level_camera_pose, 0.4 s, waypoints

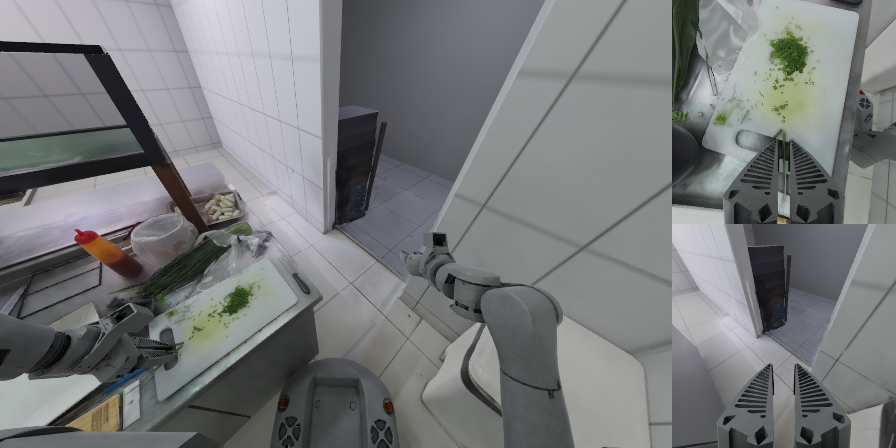R 276 527 428, 6 64 77, 100 0 -7, 37. L -450 626 148, 14 97 22, 83 1 -55, 18. Base. Camera 654, 2 67 74, 100 -2 0
R569632357506564577600500493037 L388656287514597522583501445018 B500500500

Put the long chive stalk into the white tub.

R569632357505564577600500493039 L387657286515597521583500445018
